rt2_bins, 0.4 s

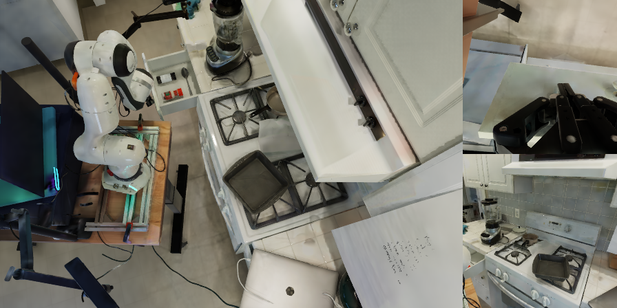R 12 433 -110, 21 9 -97, -45 89 -1, 1. Camera 457 -399 1404, -1 34 -94, 100 2 0

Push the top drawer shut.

0 170 142 128 139 105 122 255
